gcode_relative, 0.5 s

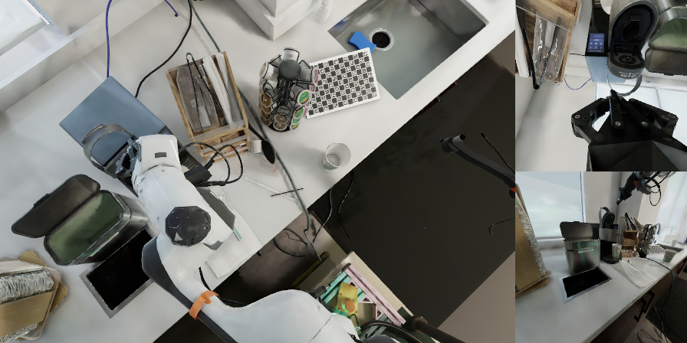R 734 19 472, 77 1 -63, -6 100 -6, 0. Camera 395 -52 1188, 14 -13 -98, -66 -75 1

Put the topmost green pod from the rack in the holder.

G91 G1 X-36.9 Y-38.2 Z-9.2 A0.3 B-1.4 C-1.1 S15.0
